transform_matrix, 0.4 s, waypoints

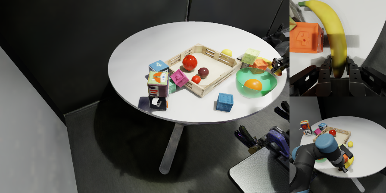R 440 -267 36, 26 -9 -96, -34 -94 0, 27. Camera 134 537 561, 65 -24 -72, -43 -90 -10
matrix: 0.906 -0.335 0.260 0.440 -0.322 -0.942 -0.093 -0.267 0.276 0.001 -0.961 0.036; gripper: 0.027

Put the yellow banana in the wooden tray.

matrix: 0.908 -0.329 0.261 0.416 -0.316 -0.944 -0.091 -0.250 0.276 0.001 -0.961 0.153; gripper: 0.000
